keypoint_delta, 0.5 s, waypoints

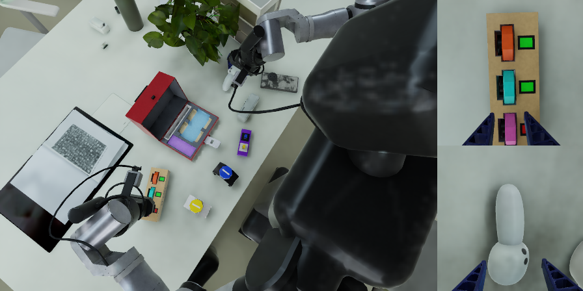R 65 833 550, -31 94 14, -86 -34 38, 55. L -254 816 44, 6 94 34, 99 0 -16, 31. Camera 918, 0 96 27, 100 0 0

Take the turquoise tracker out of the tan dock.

R500500500496498502504502498 L503544514496500501505500499
